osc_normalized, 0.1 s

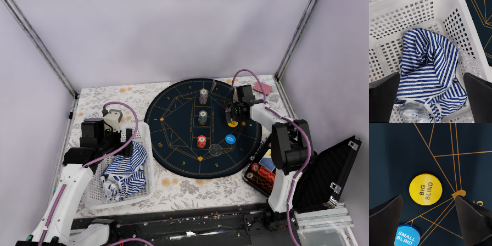R 464 -261 50, 55 4 -83, 7 -100 -1, 73. L 306 245 185, 67 -22 -71, -28 -96 3, 88. Camera -101 15 930, 54 -3 -84, -9 -100 -2

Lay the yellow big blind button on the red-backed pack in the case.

[-0.003, -0.002, -0.002, -0.004, 0.000, 0.001, -0.64, 0.000, 0.000, 0.000, 0.000, 0.000, 0.000, -1.00]
